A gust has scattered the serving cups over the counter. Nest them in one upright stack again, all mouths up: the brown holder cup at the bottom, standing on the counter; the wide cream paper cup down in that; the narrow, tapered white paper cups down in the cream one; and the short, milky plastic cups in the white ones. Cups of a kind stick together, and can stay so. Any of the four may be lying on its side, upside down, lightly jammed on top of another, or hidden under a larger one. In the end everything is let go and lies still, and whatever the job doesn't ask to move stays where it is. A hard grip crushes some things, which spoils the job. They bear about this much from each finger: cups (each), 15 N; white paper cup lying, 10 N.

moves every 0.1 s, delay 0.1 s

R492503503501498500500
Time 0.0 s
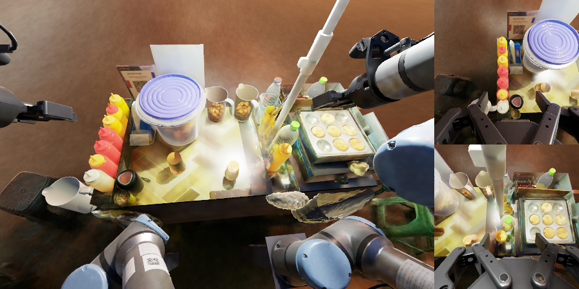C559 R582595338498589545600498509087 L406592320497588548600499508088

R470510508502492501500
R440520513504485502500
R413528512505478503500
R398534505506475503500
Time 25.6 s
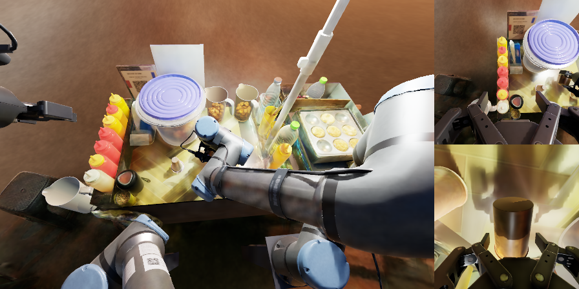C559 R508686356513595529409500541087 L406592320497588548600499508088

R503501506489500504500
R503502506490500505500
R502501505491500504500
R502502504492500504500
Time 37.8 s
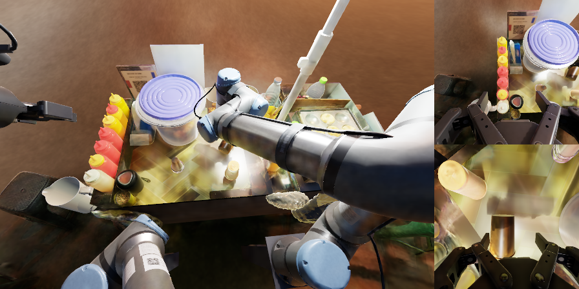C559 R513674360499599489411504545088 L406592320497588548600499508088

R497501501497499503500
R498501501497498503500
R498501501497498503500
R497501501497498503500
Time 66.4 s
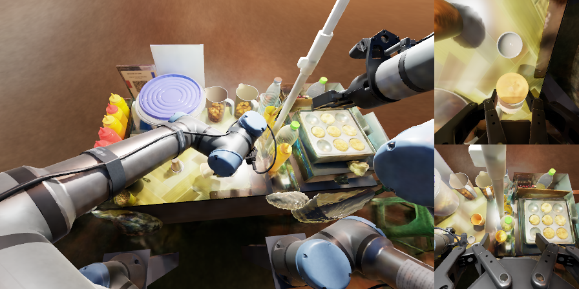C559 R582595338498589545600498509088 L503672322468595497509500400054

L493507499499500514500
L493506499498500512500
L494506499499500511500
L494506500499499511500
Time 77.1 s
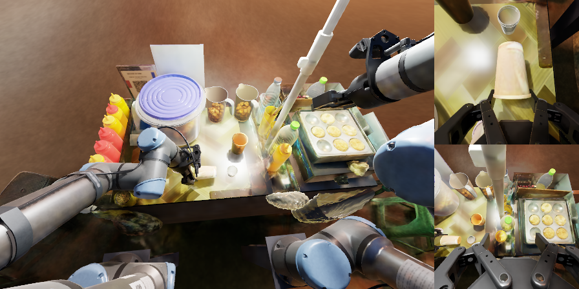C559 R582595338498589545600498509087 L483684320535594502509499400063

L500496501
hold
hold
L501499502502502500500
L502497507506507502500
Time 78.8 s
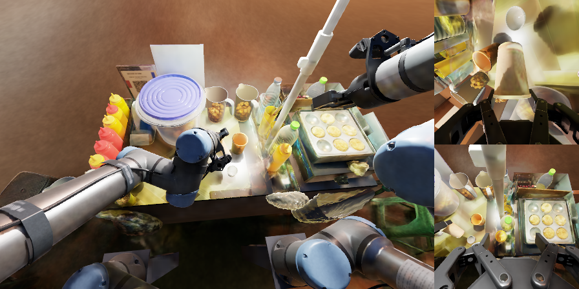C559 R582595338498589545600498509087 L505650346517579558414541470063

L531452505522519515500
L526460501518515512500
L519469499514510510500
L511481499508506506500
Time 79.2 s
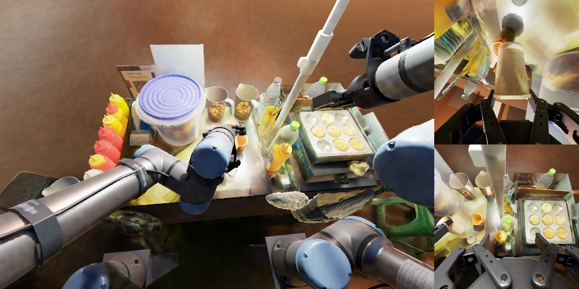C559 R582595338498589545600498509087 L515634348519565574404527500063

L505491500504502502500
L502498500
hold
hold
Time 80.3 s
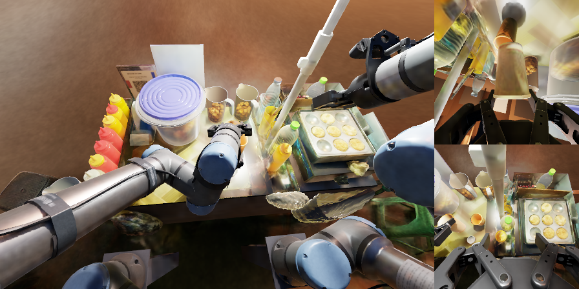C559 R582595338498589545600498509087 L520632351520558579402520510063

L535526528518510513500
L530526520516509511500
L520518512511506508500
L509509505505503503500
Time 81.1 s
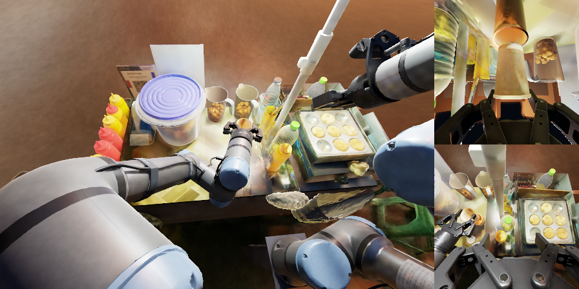C559 R582595338498589545600498509087 L533642361523542588403500525063

hold
L500504500
L500510500
L500515500
L500516500
L500516500
L500516500
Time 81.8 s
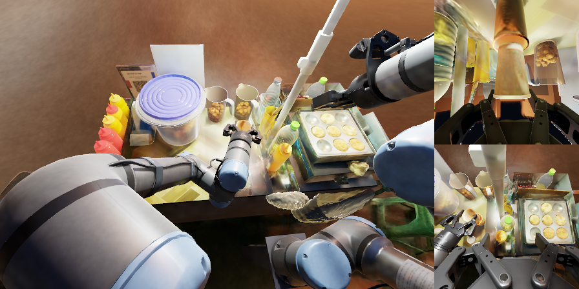C559 R582595338498589545600498509087 L533646361523542588403500525063

L500517499
L500517499
L500517499
L500515500
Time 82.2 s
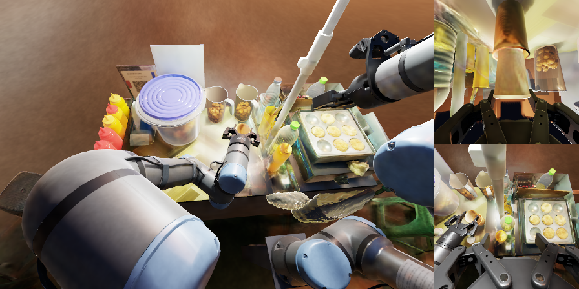C559 R582595338498589545600498509087 L533651361523542588403500525063

L500511500
L500510500
L500510499
L500511499
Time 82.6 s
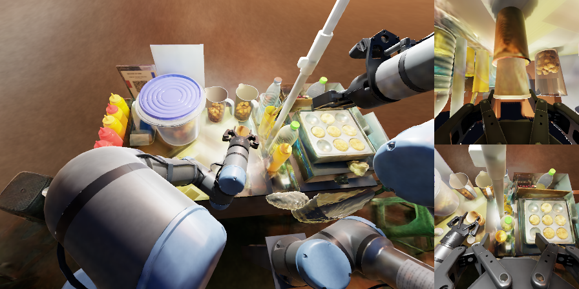C559 R582595338498589545600498509087 L533655361523542588403500525063

L500510499
L500510500
L500510500
L500508500
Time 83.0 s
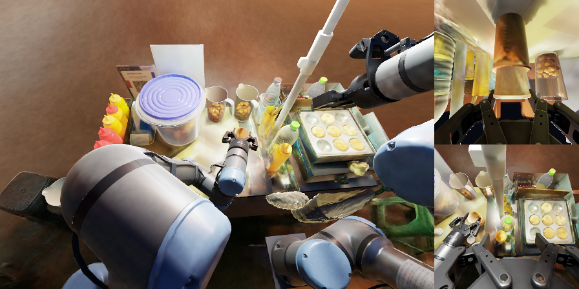C559 R582595338498589545600498509087 L533658361523542588403500525063

L500507500
L500506500
L500507500
L500506500
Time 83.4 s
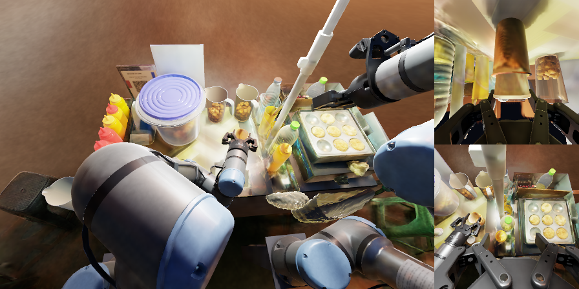C559 R582595338498589545600498509087 L533661361523542588403500525063

L500505500
L500504500
L500504500
L500504500
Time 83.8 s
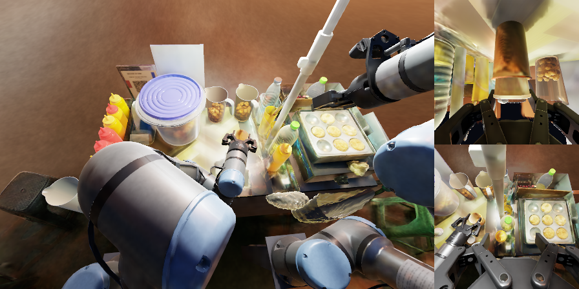C559 R582595338498589545600498509087 L533662361523542588403500525063

L500504500
L500504500499500500500
L500504500
L500504500
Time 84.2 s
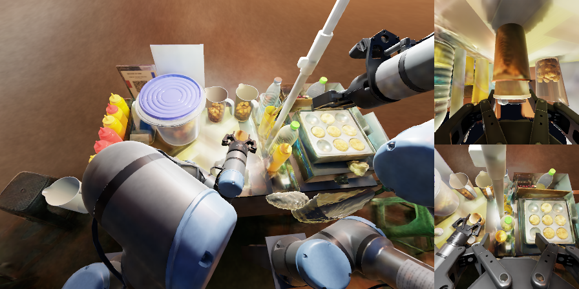C559 R582595338498589545600498509087 L533663361523543588403500525063

L500503500
L500504500
L500504500
L500503500
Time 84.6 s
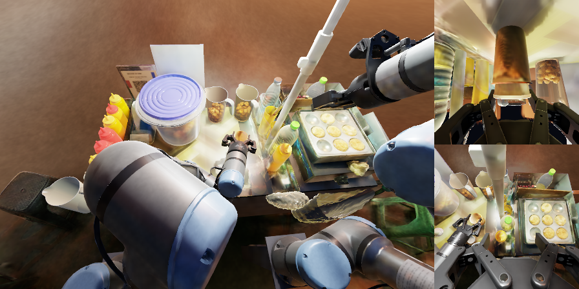C559 R582595338498589545600498509087 L533664361523543587403500525063

L500503500
L500503500
L500503500
hold
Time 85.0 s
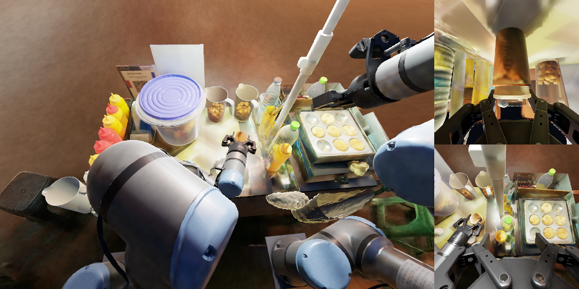C559 R582595338498589545600498509087 L533665361523543587403500525063

hold
hold
L500495499500500500525
L499489498500500500525
L499484496500499500524
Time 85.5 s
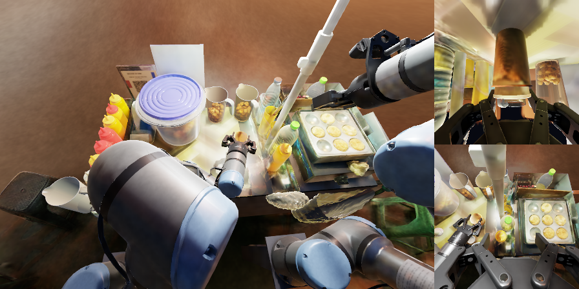C559 R582595338498589545600498509087 L533665361523543587403500525070

L499484495500499500512
L499484495
L499484495
L499490497
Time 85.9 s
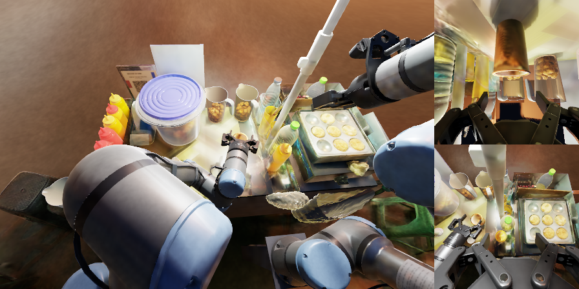C559 R582595338498589545600498509087 L533659360522543588403500524088

L500496498
hold
hold
L494501499498499500500
L479504498495494499500
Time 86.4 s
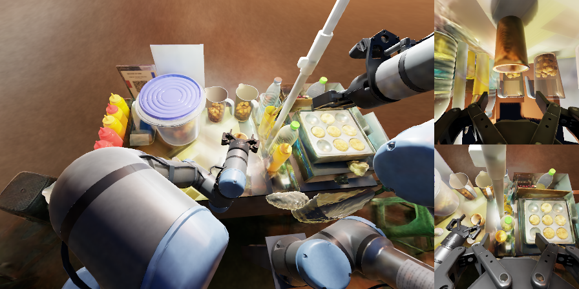C559 R582595338498589545600498509087 L533657359522543588403500524088

L457508495491486498500
L436513489487478497500
L419515481485473497500
L408516473485470497500
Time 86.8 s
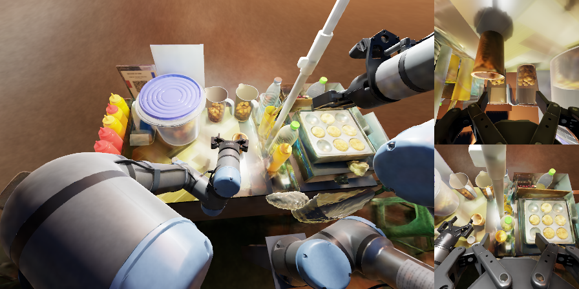C559 R582595338498589545600498509087 L516661356507554584400505505088

L404516464486468498500
L406516457488467499500
L414514453490469501500
L426511455493473501500
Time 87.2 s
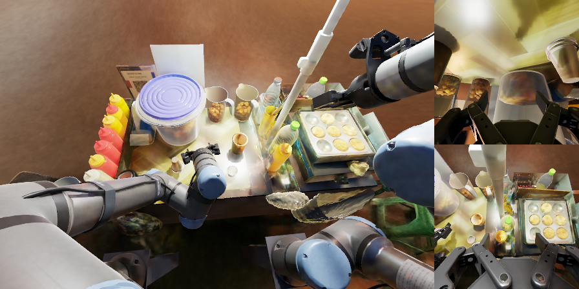C559 R582595338498589545600498509087 L482667342476567570407504464088

L443508462495480502500
L464505475497487501500
L484502488499495501500
L496500497
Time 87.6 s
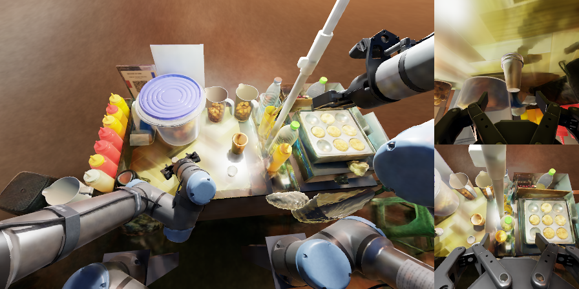C559 R582595338498589545600498509087 L463670330460571558418500443088

hold
hold
hold
L499505500
L499509501
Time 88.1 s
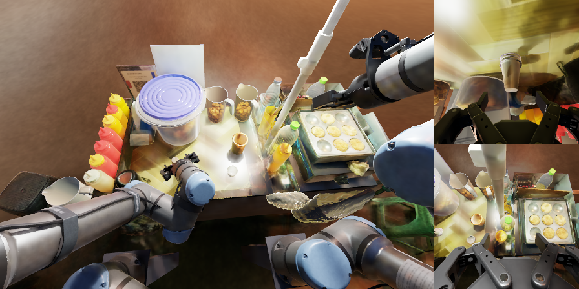C559 R582595338498589545600498509087 L462670330459571558418500443088

L499510501
L499509502
L498509501
L498509501
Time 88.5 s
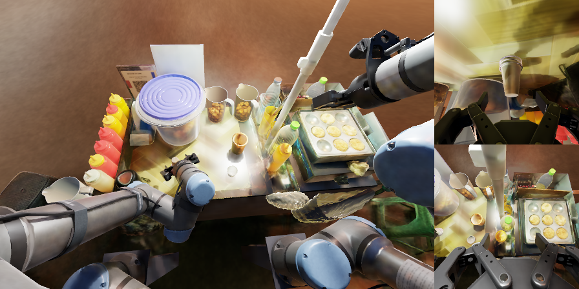C559 R582595338498589545600498509087 L462673330459571558418500443088

L499508501
L499507501
L499506501
L499506500
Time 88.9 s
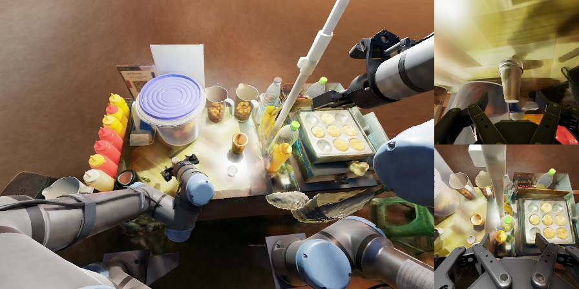C559 R582595338498589545600498509087 L461676331459571558418500443088

L499505501
L499505500
L499504501
L500504500
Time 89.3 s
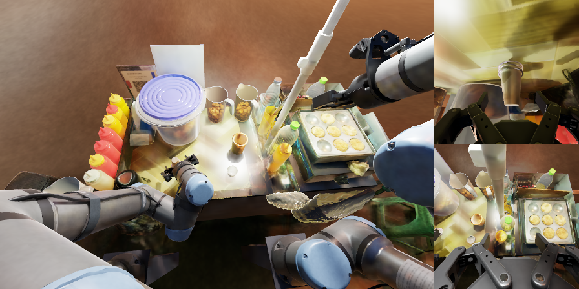C559 R582595338498589545600498509087 L461678331459571558418500443088

L500504500
L500503500
L500503500
L500503500
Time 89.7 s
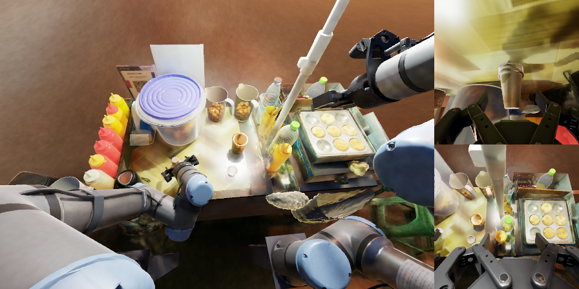C559 R582595338498589545600498509087 L461679331459571558418500443088

L499503500
L499503501
L499503501
L500503500
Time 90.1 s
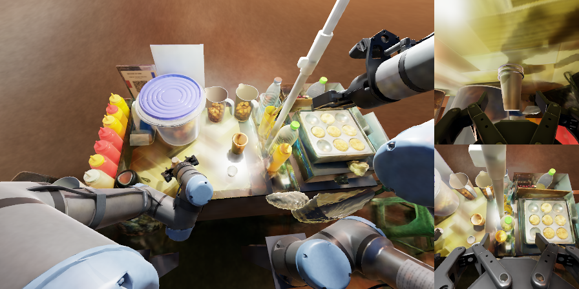C559 R582595338498589545600498509087 L461680331459571558418500443088

L500503500
L500503500
L500503500
L500502500
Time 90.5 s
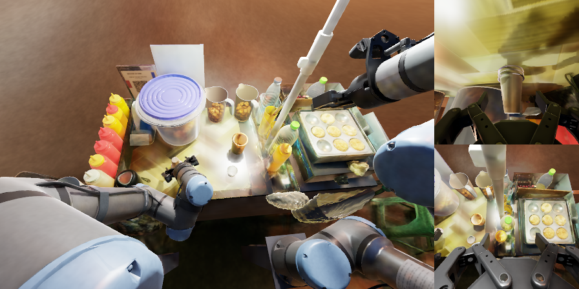C559 R582595338498589545600498509087 L461681331459571558418500443088

hold
hold
hold
hold
L499500500500500500460
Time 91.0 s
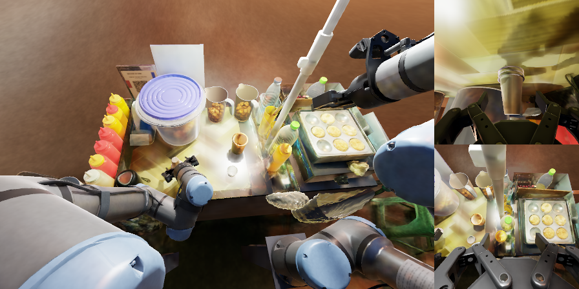C559 R582595338498589545600498509087 L461681331459571558418500443088

L499500500500500500460
L500500500500500500460
L500500500500500500470
L500500500500500500485
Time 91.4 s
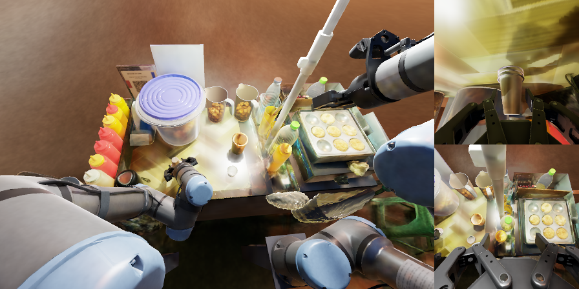C559 R582595338498589545600498509087 L461681331459571558418500443051

L500500501500500500494
hold
hold
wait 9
L500500500500500500540
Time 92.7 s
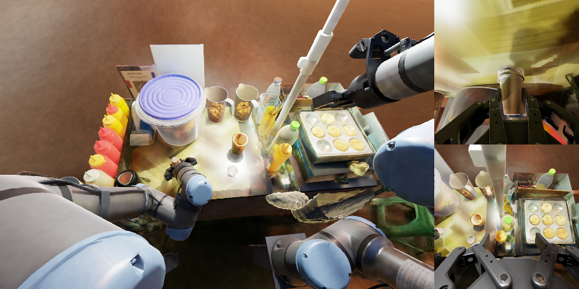C559 R582595338498589545600498509087 L461681332459571558418500443041

L500500500500500500540
L500500500500500500540
L500500500500500500534
L500500500500500500521
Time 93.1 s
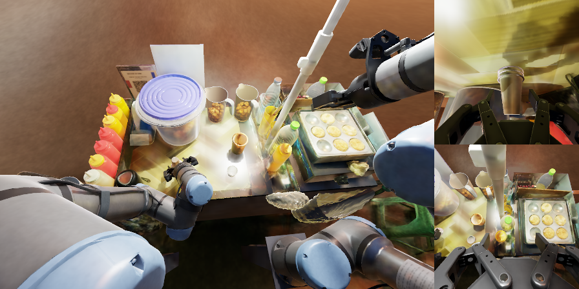C559 R582595338498589545600498509087 L461681332459571558418500443074

L500500500500500500508
hold
hold
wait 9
L500500500500500500460
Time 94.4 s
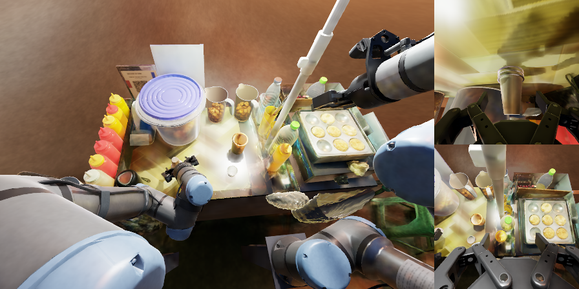C559 R582595338498589545600498509087 L461681332459571558418500443088

L500500500500500500460
L500500500500500500460
L500500500500500500469
L500500500500500500485
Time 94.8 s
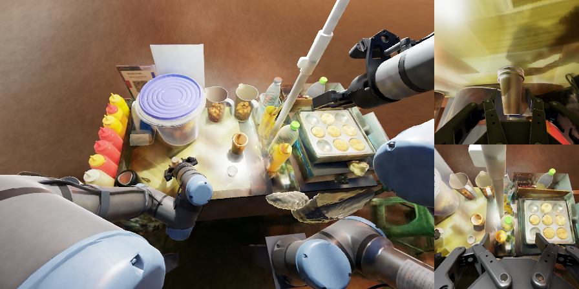C559 R582595338498589545600498509087 L461681332459571558418500443051

L500500500500500500492
hold
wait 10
L500494499
L500488500
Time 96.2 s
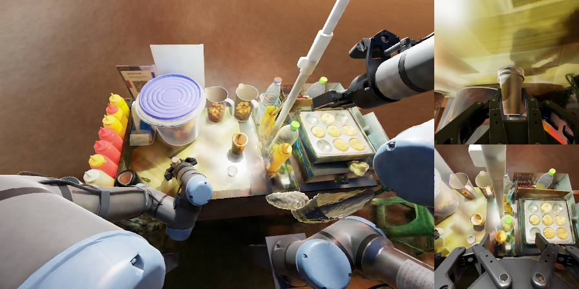C559 R582595338498589545600498509087 L461681332459571558418500443040

L500489500
L500495501
hold
hold
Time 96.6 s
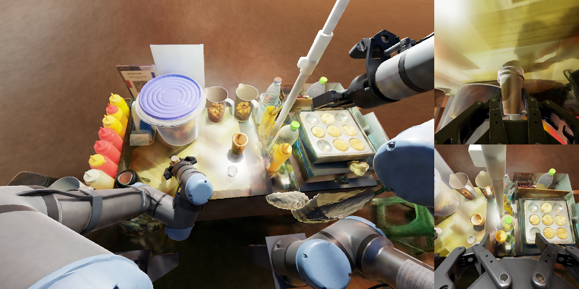C559 R582595338498589545600498509087 L461678332459571558418500443040

hold
L505497498497496493500
L509495496494493487500
L512492495492491482500
L512493495492492482500
L512492495492492481500
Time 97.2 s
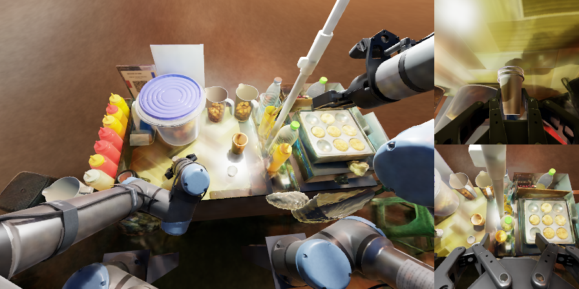C559 R582595338498589545600498509087 L464677330467581549424508436040

L512492495492491482500
L512492495492491482500
L512492496492491482500
L512492496492492481500
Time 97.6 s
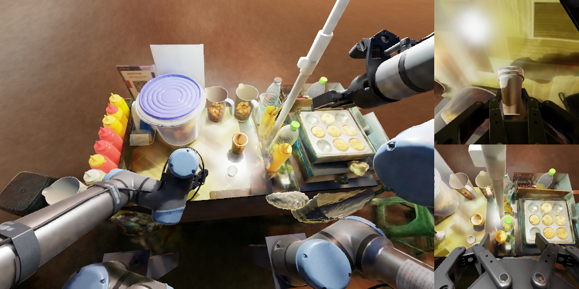C559 R582595338498589545600498509087 L468675328483591537434517427040

L512492496492491482500
L512493495492491482500
L512493495492491482500
L512494496492492482500
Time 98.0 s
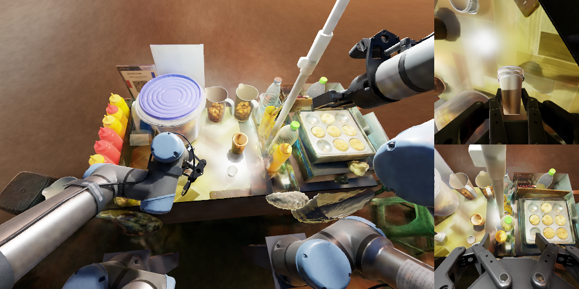C559 R582595338498589545600498509087 L473672326501597526448523418040

L512495496492492482500
L512497496491491482500
L512498495491491482500
L512500496492491482500
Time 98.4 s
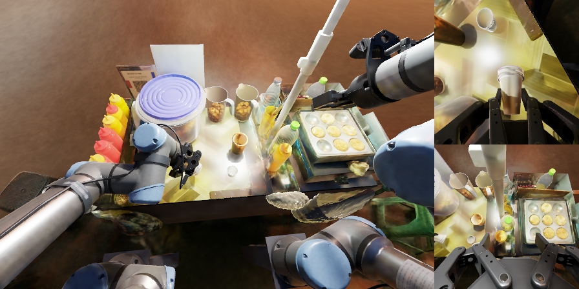C559 R582595338498589545600498509087 L477671324522596517463524410040

L512501496492492482500
L512503495492492482500
L512504494491492483500
L507503496494494489500
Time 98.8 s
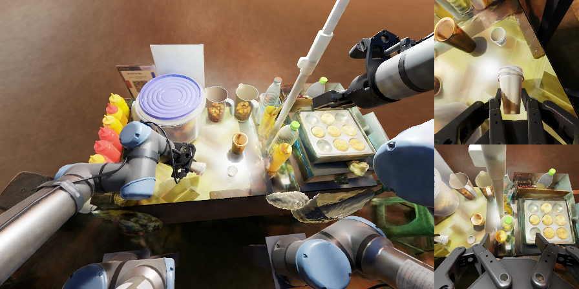C559 R582595338498589545600498509087 L482671323542590511478522405040

L507503496495495490500
L507503496495495489500
L508504496494494488500
L507503497495495489500
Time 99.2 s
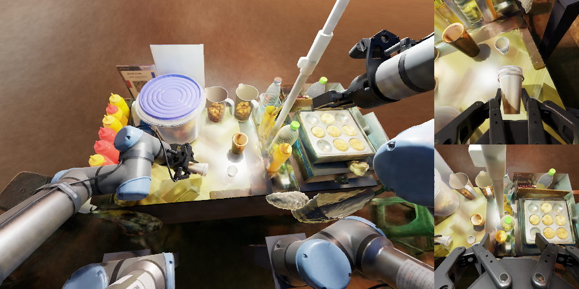C559 R582595338498589545600498509087 L484672322554583508488518402040

L507503497495495490500
L506502496495496490500
L506502497496496492500
L505502497497497493500
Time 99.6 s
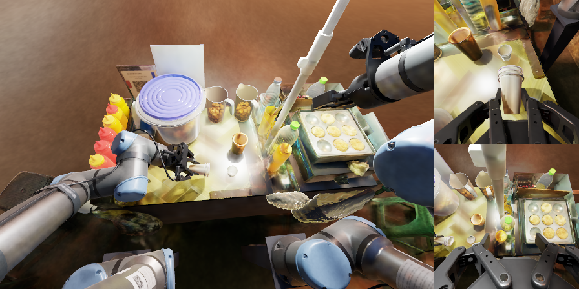C559 R582595338498589545600498509087 L487673321564576507496513401040

L505502498497496493500
L504502498496497493500
L504502498497497494500
L504502498497498495500
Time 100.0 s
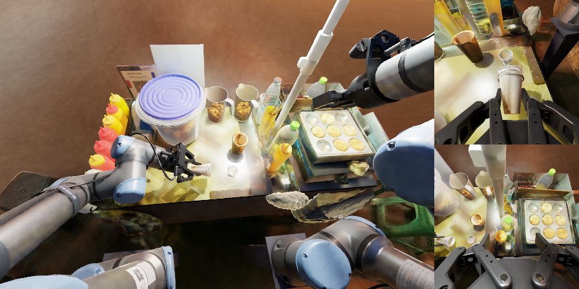C559 R582595338498589545600498509087 L489674321571571507501509400040

L503501498498498496500
L502501498498498496500
L502501498498498497500
L503501498498498496500
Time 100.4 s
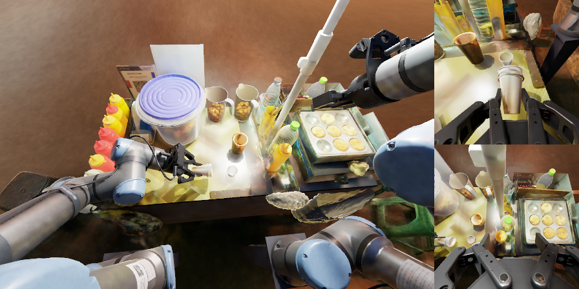C559 R582595338498589545600498509087 L489674320574567507504506400040

L503501499498498496500
L503501498498498496500
L503501498498498496500
L503501498498498496500
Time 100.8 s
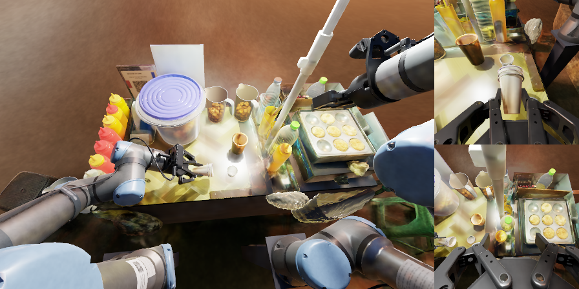C559 R582595338498589545600498509087 L491674320577563507506504400040

L502501499498498496500
L502501499498498496500
L503501498498498496500
L502501498498499497500
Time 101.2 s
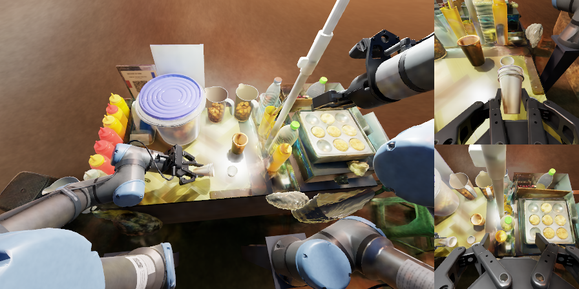C559 R582595338498589545600498509087 L491674320580560508509501400040

hold
hold
hold
hold
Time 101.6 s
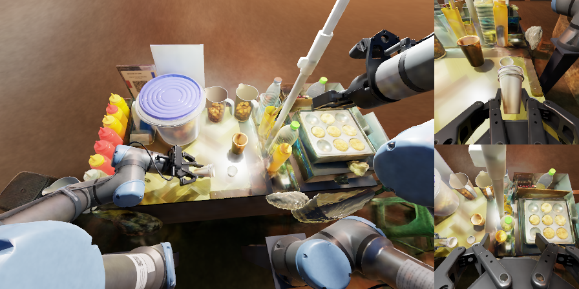C559 R582595338498589545600498509087 L492675319581558508510500400040

L500505500
L500510500
L500509500
L500509499
L500509499500500501500
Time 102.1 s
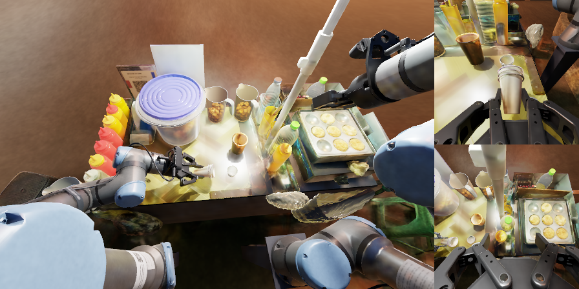C559 R582595338498589545600498509087 L492677319581558508510500400040

L500510499
L500508499
L501508498
L501508498
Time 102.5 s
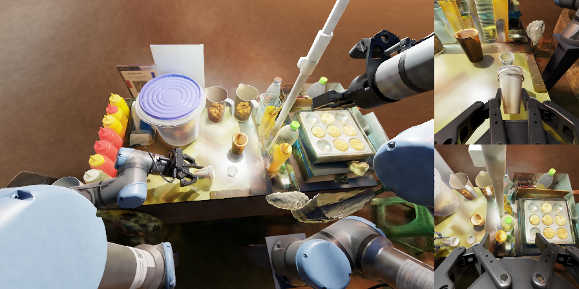C559 R582595338498589545600498509087 L491680320580559508510500400040

L501507498
L500506499
L500506499
L500506499
